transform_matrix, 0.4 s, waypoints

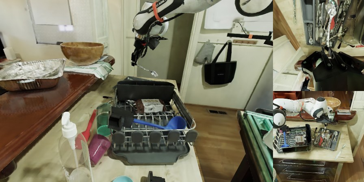R 762 -193 205, 29 -8 -95, -9 99 -12, 22. Camera 382 615 452, 36 -82 -45, -91 -42 4
matrix: -0.953 -0.094 0.288 0.762 -0.123 0.989 -0.084 -0.193 -0.277 -0.115 -0.954 0.205; gripper: 0.022

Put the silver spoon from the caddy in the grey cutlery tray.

matrix: -0.988 -0.014 0.151 0.766 -0.039 0.986 -0.163 -0.242 -0.147 -0.167 -0.975 0.122; gripper: 0.000
